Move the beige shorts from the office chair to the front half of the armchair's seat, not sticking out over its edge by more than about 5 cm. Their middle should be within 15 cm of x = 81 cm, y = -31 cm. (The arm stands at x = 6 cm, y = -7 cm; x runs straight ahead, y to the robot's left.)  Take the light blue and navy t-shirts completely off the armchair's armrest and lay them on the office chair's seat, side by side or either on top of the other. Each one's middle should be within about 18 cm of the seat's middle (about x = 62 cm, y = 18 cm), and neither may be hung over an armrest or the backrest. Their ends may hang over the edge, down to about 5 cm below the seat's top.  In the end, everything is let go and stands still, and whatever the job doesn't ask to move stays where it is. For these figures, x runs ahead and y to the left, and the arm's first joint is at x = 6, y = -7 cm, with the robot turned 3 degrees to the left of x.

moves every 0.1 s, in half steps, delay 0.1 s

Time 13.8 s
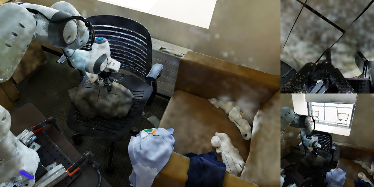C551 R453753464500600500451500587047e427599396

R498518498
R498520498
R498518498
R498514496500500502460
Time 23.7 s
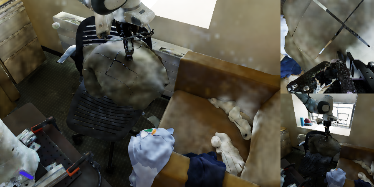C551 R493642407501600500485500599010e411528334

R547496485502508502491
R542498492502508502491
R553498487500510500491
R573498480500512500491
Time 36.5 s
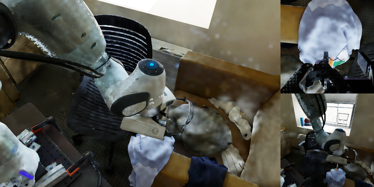C551 R508691355500600500405500530055e441538324

R504530502
R506562504
R506566504502498498500
R508548500
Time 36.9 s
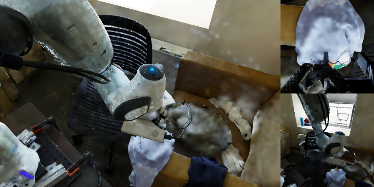C551 R508699355499600500405499530055e446542325

R506532498
R502524502
R502528502
R504524498
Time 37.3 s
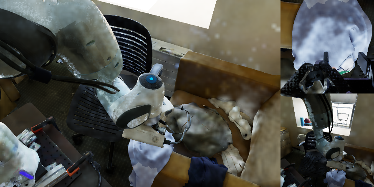C551 R509705355500600501404500530055e452547326

R502528500
R502520502
R504512498
R502512498
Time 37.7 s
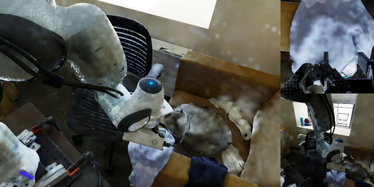C551 R509709355500600501404500530055e455550327

R500518500
R502518502
R504516500
R502514498
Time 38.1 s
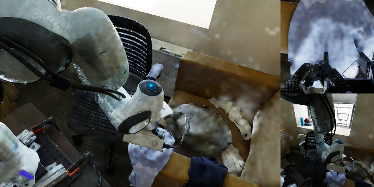C551 R509712355500600500404500530055e456551328

R502510500500500500460
R502504500500500500460
R502502500500500500460
R500502500500500500460
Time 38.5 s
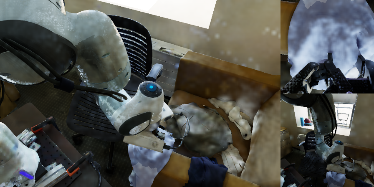C551 R509714355500600500404500530038e457552328

R500502500500500500468
R502502500500500500477
R502502498500500500481
R502502498500500500483
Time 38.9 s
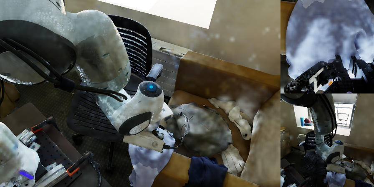C551 R509714355500600500405500530018e457552328

R500502498500500500483
R500500498500500500483
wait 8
R500472500
R500442500
R498406500
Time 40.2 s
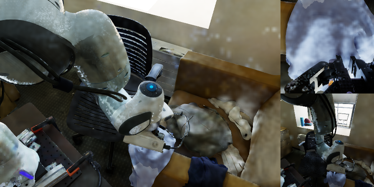C551 R510711355500600500405500530016e455550327

R494394502
R494392504
R494392502
R492392502
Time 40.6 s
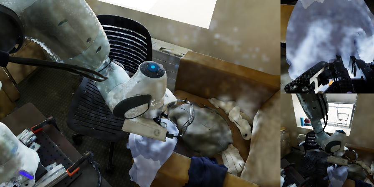C551 R510690354501600500405501530016e440538324

R490392505
R490392505
R490392503
R482394501
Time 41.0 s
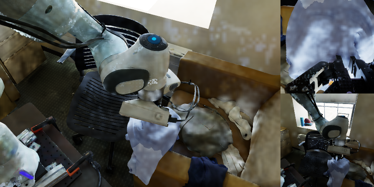C551 R509667354501600500405501530016e421529326

R476396501
R466398502
R460398502
R452402501
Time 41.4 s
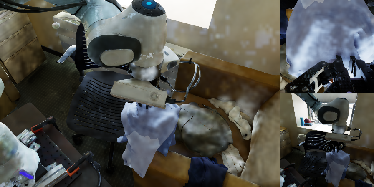C551 R504646353501600500405501530016e400526330

R446406499
R442410499
R440410499
R464448502
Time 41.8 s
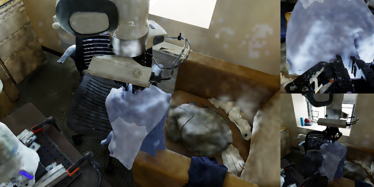C551 R494626353501600500405500530016e381528332

R488486503
R504510504
R502502504
R498494504
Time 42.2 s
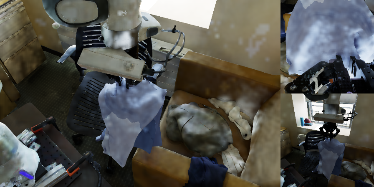C551 R491622352500600501405500530016e376529331

R496496504
hold
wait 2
R499506510e504498498
R500524532e516496493
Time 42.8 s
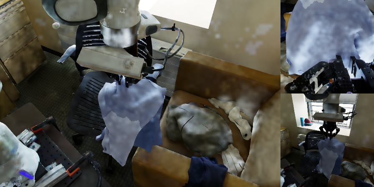C551 R491622353500600500405500530016e376529331

R499550564496502500490e533490488
R493574595e553486487
R480586615496502498490e561488489
R461594628496500496490e564490497
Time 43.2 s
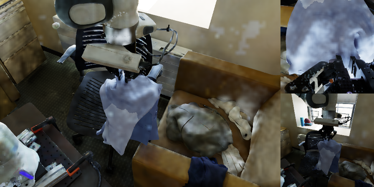C551 R489633369500600499405500531016e383527330

R437600638e568494506
R417602639500500498490e569498516
R405596627504500498490e563502525
R400584608504498498490e554506529
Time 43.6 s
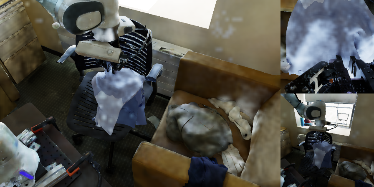C551 R473654398501600498405501530016e397526332

R402570585504498500490e542508530
R421550560e531508526
R456530532e519504517
R487510511e508502506
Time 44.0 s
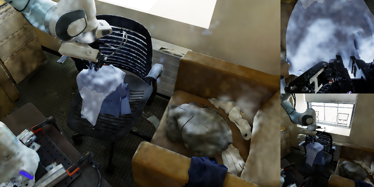C551 R453667414500600500404500529016e404527337

R504500500
R504500500
hold
hold
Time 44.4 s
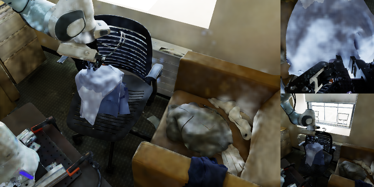C551 R453668415501600500404501529016e405527338

hold
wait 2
R505528512
R507556524
R510574530
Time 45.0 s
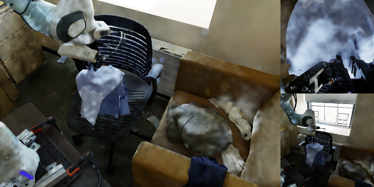C551 R453671416501600500404501529016e408528339

R509546520
R509536518
R505546524
R508570532
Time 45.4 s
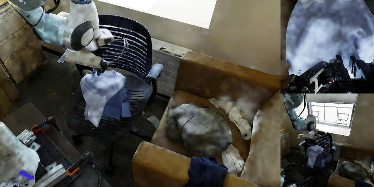C551 R454682420501600500404501529016e421533346

R511550521
R511538521
R508542528
R508566536
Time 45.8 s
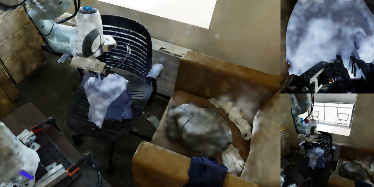C551 R456693425501600500404501529016e430540354

R511548525
R513536525
R510538532
R508562542
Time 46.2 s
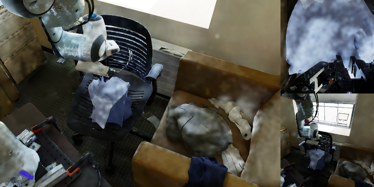C551 R458703431501600500404501529016e436549362

R510546530
R513536527
R509542528
R510562542
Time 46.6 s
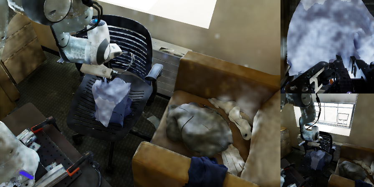C551 R460713438501600500404501529016e440558370

R505548526
R507540524
R509544528
R512564539
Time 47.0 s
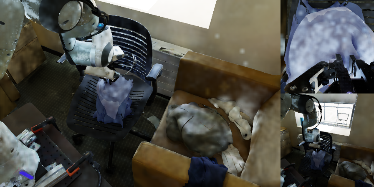C551 R462722445501600501404501529016e442567376

R505546520
R504536508
R504536504
R507548514
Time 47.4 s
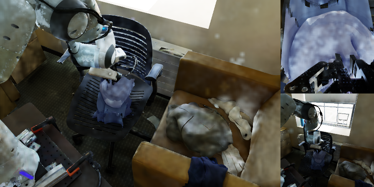C551 R463730452501600501404501530017e443576381

R504536506
R505518510
R502514506
R505520510
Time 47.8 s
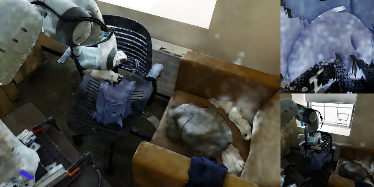C551 R464737454501600500404501529017e444583383

R504520508
R502516502
R502514500
R502514504
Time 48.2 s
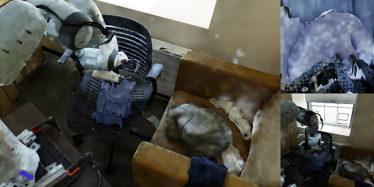C551 R465740456501600500404501529017e444587384

R502512506
R500508504
R500504502
hold
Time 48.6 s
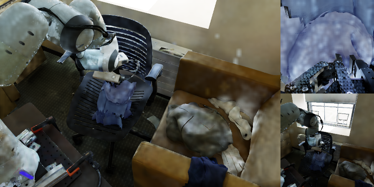C551 R465742457501600500404501529016e444589385

hold
hold
R500500498500500502532
R500500500500500502533
R500500500500500502532
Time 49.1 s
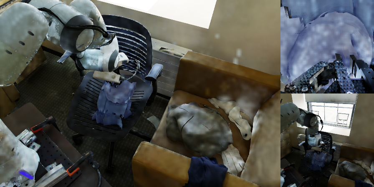C551 R465742457501600500404501529022e444589385

R498500502500500502523
R498500500500500500514
R500500500500500500505
hold
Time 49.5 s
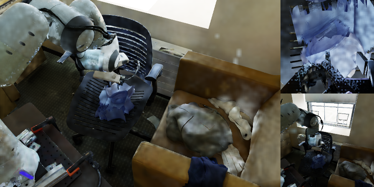C551 R465742457500600500404500529049e445590385

hold
hold
hold
hold
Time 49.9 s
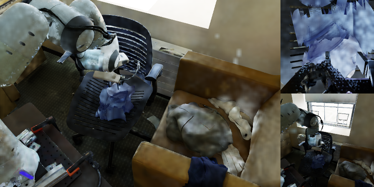C551 R465742457500600500404500529049e444588384

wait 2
R500456498
R502414494
R501386480
R500394466
R500412456
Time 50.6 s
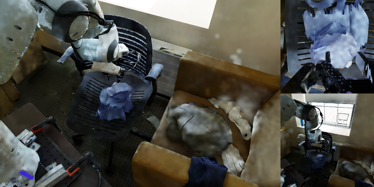C551 R466725456501600500404501529049e443575380

R503412450
R505410444
R505412442
R503418440500500502505
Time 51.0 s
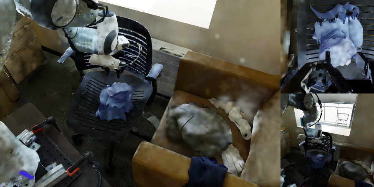C551 R468706446501600500404501529049e441558369

R505418442500500502505
R505416440500498502506
R505414442
R503414440
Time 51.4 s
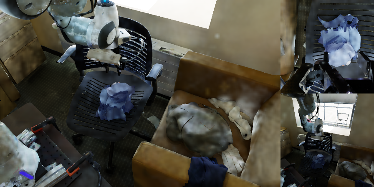C551 R470688434501600500404500529056e435544356

R505414442
R500452464
R495488488
R492512504
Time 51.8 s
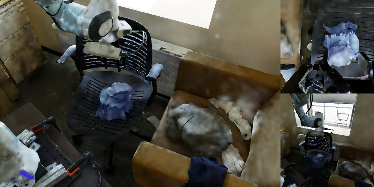C551 R472674424500600500404500529056e425534346

R500504504
hold
hold
hold
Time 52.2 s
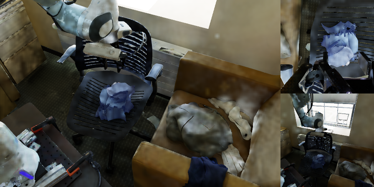C551 R471675425500600500404500529056e426535346

hold
R516500497e506502500
R565502486502504500500e528510496
R634506467504506502500e558524493
R695516435504506504500e587540483
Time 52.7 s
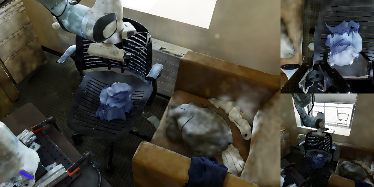C551 R480675423501600501405500531056e430537345

R729522396504506504500e603552472
R742526351504506502500e604560456
R740534303502508502500e601566438
R718542266500508502500e594574427
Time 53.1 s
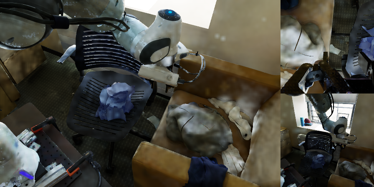C551 R529680394500600504407499537056e449547337

R685544246498506500500e580576420
R640540244498504500500e562570421
R594536273496504500500e544560428
R557528327e529548446
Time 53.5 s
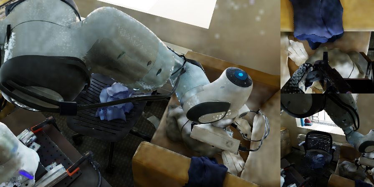C551 R564689339500600501409500542056e464560321

R529518402e516530469
R511506473e508512492
R502500508
R500500508
